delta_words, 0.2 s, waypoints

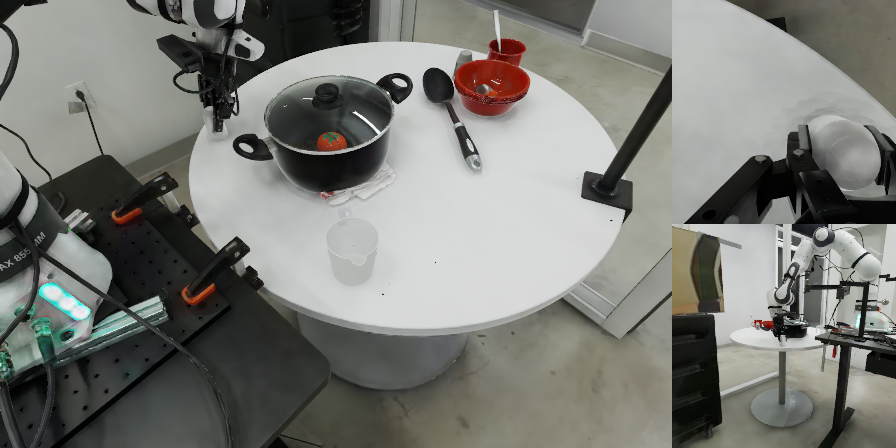R -294 550 776, -27 94 -21, -60 1 80, 39. Camera 582, -3 76 65, 100 4 0

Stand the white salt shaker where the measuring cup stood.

R left 6 up 2 away 1 tipleft 1 close 39
